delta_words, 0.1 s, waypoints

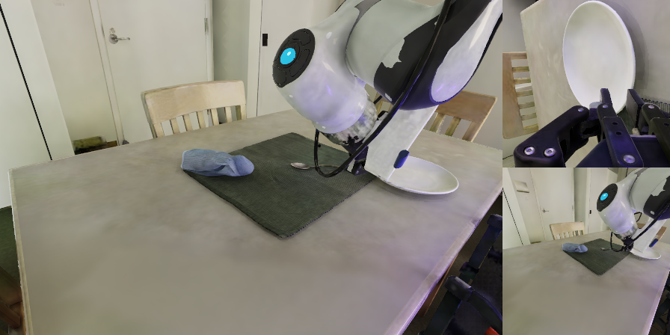R 282 232 504, 68 58 45, -50 82 -30, 22. Camera 322, 2 47 88, 100 -4 0

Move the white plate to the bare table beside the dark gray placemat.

R left 14 down 20 near 8 tipnear 1 cw 2 tipright 1 open 5
